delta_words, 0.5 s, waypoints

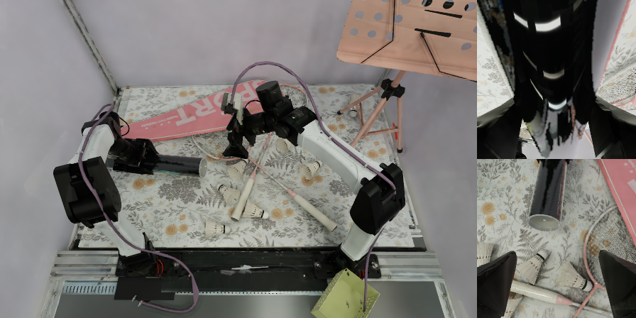R -50 700 478, -90 43 8, 9 1 100, 87. L -323 867 499, 20 97 16, 18 -19 97, 66. Camera 955, -2 86 51, 100 3 0

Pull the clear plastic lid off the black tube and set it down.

R right 0 tipaway 0 L right 27 up 43 away 7 tipaway 5 ccw 9 tipright 17 close 41
